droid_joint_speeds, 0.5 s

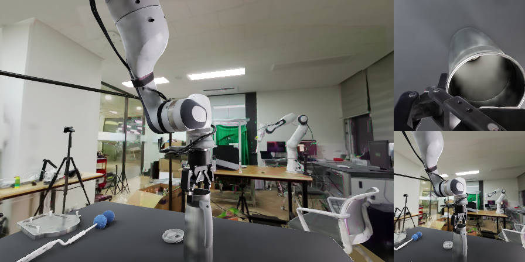R joints -10 24 0 -118 1 142 92, 588 -101 206, 0 0 -100, 97 -23 0, 87. Camera 83 -318 386, 91 41 9, 41 -91 1

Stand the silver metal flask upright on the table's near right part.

[-0.01, 0.00, 0.01, 0.00, 0.00, 0.00, 0.00, 0.05]
